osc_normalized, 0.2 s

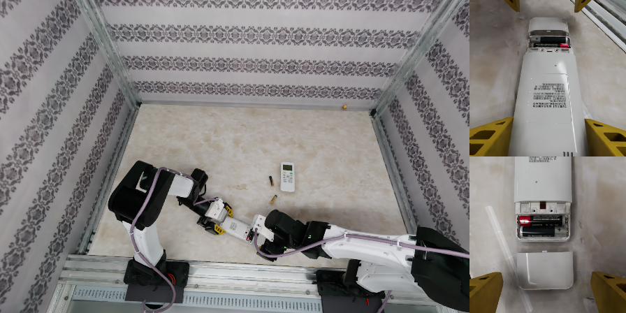R 119 -41 37, 18 45 -88, 93 -37 0, 71. L 172 95 12, -33 -78 -53, -92 39 0, 53. Camera -88 45 872, 53 3 -85, 5 -100 -1

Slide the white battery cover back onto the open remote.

[-0.001, 0.003, -0.033, 0.000, 0.000, 0.000, -0.55, 0.000, 0.000, 0.000, 0.000, -0.008, -0.003, 0.18]
